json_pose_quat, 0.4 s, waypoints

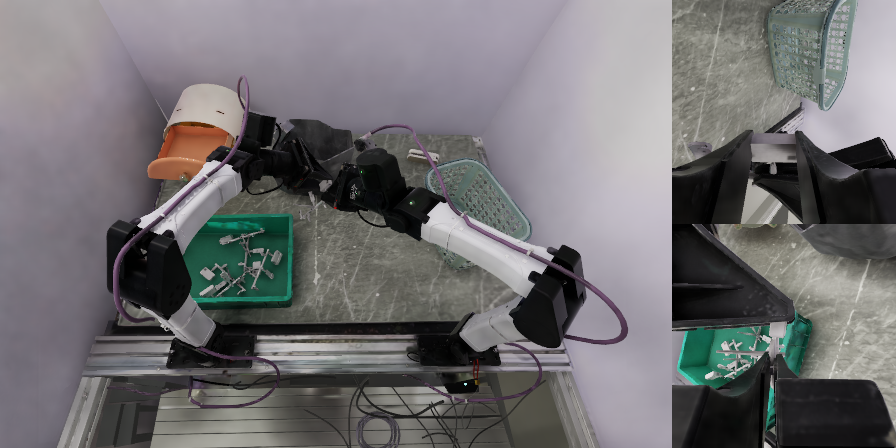R 313 27 247, 65 59 -48, 29 -78 -56, 5. L 357 38 251, 36 -77 -52, 8 -53 84, 36. Camera -125 37 852, 51 -4 -86, -1 -100 4
{"right": {"position": [0.313, 0.027, 0.247], "rotation": [0.334, -0.860, -0.017, -0.386], "gripper": 0.005}, "left": {"position": [0.357, 0.038, 0.251], "rotation": [0.467, 0.864, 0.124, 0.143], "gripper": 0.036}}

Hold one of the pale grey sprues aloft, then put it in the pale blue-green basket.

{"right": {"position": [0.357, 0.007, 0.300], "rotation": [0.341, -0.865, -0.030, -0.367], "gripper": 0.000}, "left": {"position": [0.503, 0.087, 0.244], "rotation": [0.258, 0.907, 0.046, 0.330], "gripper": 0.000}}
